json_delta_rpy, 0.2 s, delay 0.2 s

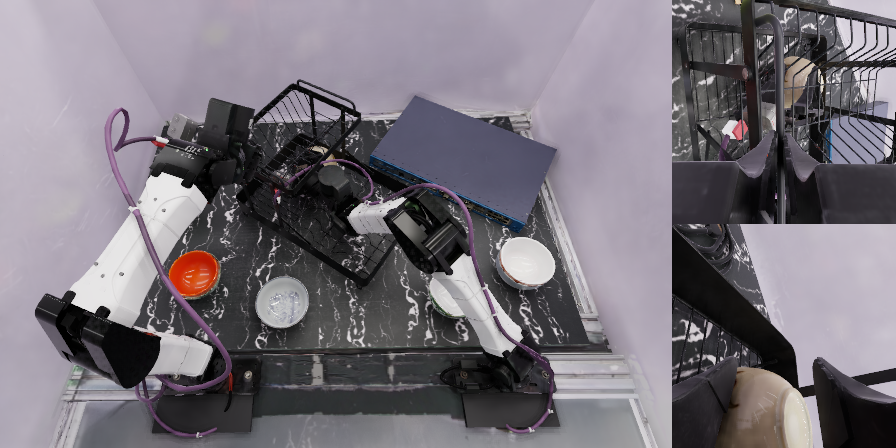R 522 148 96, 69 72 -2, 34 -31 89, 57. L 363 211 280, 73 21 -65, 67 -46 59, 6. Camera -126 25 850, 51 2 -86, 0 -100 -2

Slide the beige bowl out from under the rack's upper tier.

{"right": {"position": {"x": -7.3, "y": -8.1, "z": -2.0}, "rotation": {"roll": -0.8, "pitch": 0.9, "yaw": -0.2}}, "left": {"position": {"x": 0.1, "y": -0.3, "z": 0.0}, "grip": 0.00}}
